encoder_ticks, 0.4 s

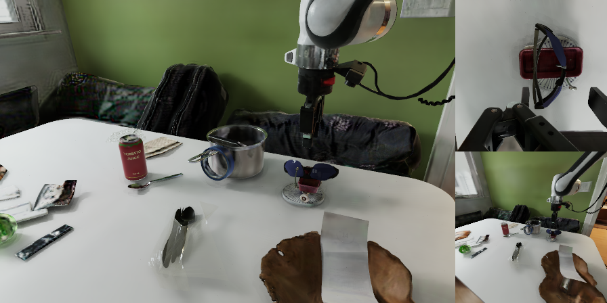R joints -6 27 6 -107 0 135 -25, 639 -4 146, -1 0 -100, -42 91 1, 67. Camera 241 565 431, 71 -56 -42, -63 -77 -3
1982,2361,2115,833,2045,3585,1760,67

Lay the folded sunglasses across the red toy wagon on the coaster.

1981,2349,2116,821,2047,3593,1758,67
